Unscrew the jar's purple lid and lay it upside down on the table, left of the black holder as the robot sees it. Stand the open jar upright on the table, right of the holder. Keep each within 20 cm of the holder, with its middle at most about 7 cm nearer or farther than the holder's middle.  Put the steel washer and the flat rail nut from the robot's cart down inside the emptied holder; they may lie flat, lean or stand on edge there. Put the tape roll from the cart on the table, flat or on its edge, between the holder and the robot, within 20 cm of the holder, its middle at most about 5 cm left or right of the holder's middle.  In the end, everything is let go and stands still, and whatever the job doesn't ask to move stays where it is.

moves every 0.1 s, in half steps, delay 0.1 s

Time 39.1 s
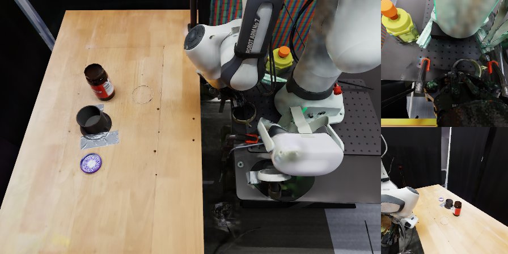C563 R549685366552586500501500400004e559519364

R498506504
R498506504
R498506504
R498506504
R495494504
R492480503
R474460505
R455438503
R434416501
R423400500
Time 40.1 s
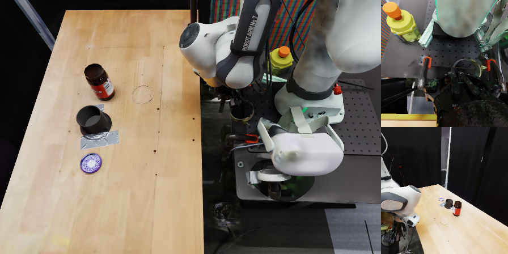C563 R545681366553585501501500400004e562518364

R442418496
R468442494
R491466492
R503478490
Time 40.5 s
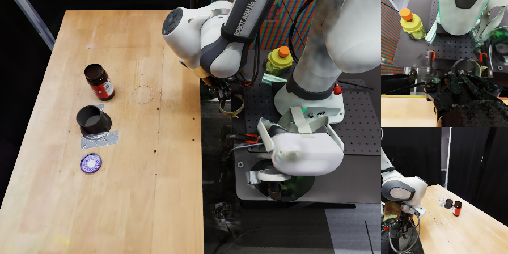C563 R537673367552586502502501400004e568516363

R506484491
R506484491
R501484492
R500488493
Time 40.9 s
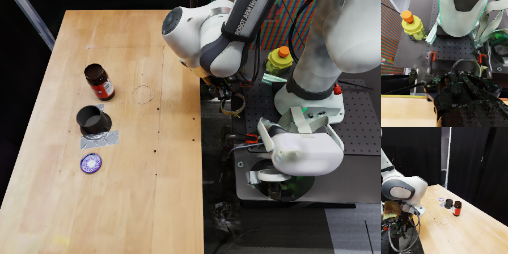C563 R538672367553585502502501400004e569516363

R498492494
R498496497
hold
hold
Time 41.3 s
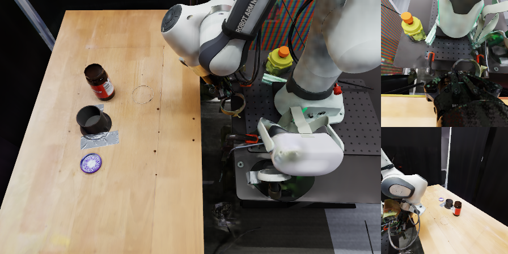C563 R537671366553585501502500400004e571515363

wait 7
R473494497500498503496
R445486493499496506496
R420480489499496508496
R406478487499494508496
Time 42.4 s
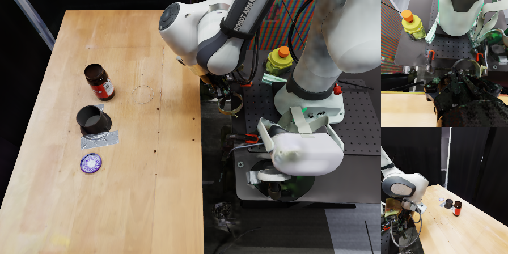C563 R532669365550586501503500400004e571515363

R402480485499494508496
R402486485500494507496
R403492482500492507496
R403494482499492506496
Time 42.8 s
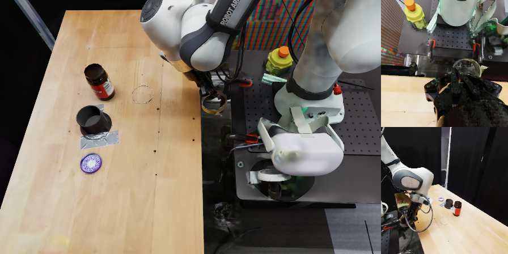C563 R518665364545589502506500400004e568516362

R401498481499492506496
R400500482499494506496
R397506482499494506496
R397508482499494506496
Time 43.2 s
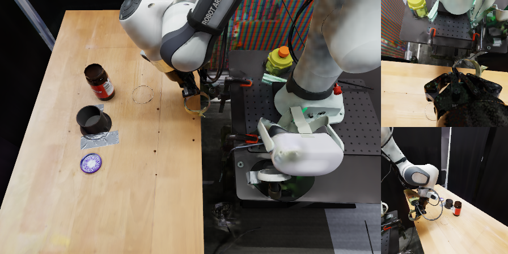C563 R504664362540592503509500400004e563518362

R397512482499492506496
R396514480499492506496
R396518480499492506496
R396520480499492506496
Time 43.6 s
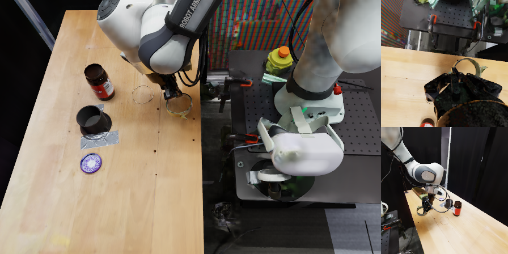C563 R490664360535593504512499401004e555521361

R395522483500492507496
R395524483500492507496
R394526484500492507496
R392530485500492507496
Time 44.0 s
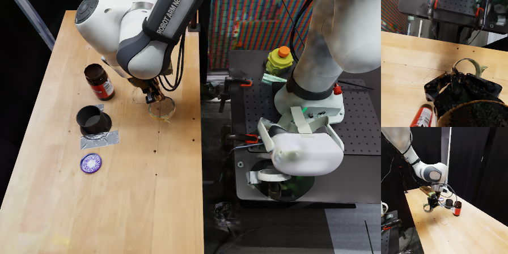C563 R476665357532595504515499401004e548525360

R395542486500492507496
R399554488500494507496
R415574493502494506496
R428590496501496504496
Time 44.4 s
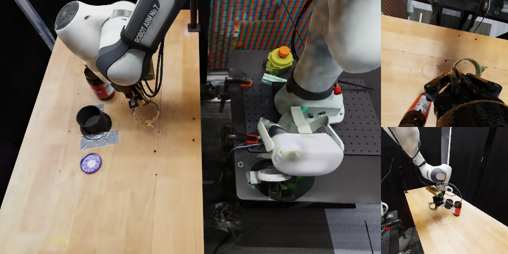C563 R464669355529596504517499401004e539531360

R447592499502496503496
R458586501
R468568504
R472552503502496503496
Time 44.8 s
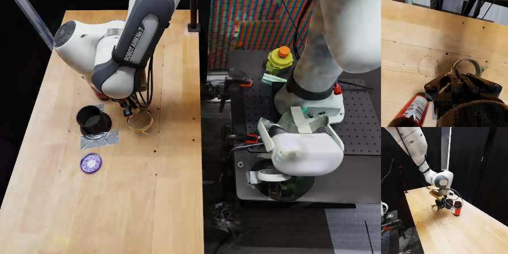C563 R460681355529596503517498402004e531538359

R478532504504496505496
R481520504504496505496
R484512505504496505522
R485508503502498503522
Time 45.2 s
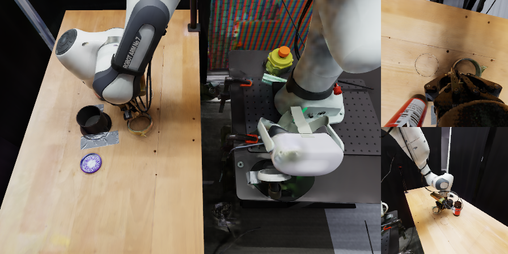C563 R459684355529596504518498402006e529540359

R485510503502498503520
R487510502502498503511
R490510503
R493510500
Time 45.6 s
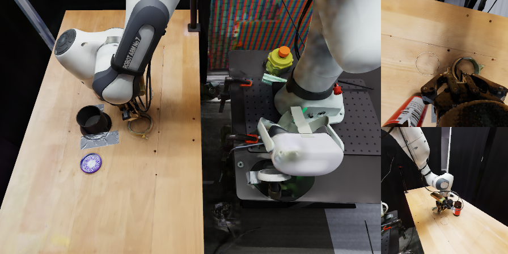C563 R457684355528596505519499402026e529541359

R497478500
R500448497
R518404497500502500508
R540368498500502500508
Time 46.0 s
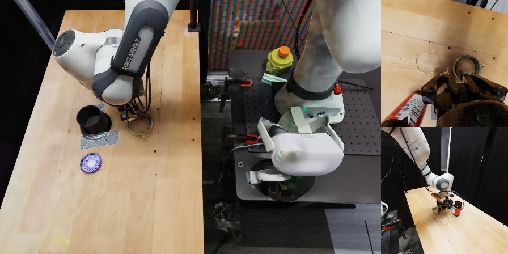C563 R455682355526596505520500402029e530539359

R563344498500502497505
R564376500
R577376500
R567418500
